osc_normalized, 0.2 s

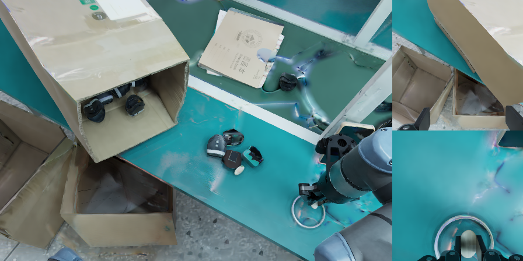R 266 -338 44, 1 0 -100, -14 -99 0, 21. L 368 361 419, 48 2 -88, 0 -100 -2, 88. Camera 97 -16 756, 47 -5 -88, -6 -100 3

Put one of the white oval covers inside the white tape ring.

[0.008, 0.005, 0.001, 0.000, 0.000, 0.000, 1.00, 0.000, 0.000, 0.000, 0.000, 0.000, 0.000, -1.00]
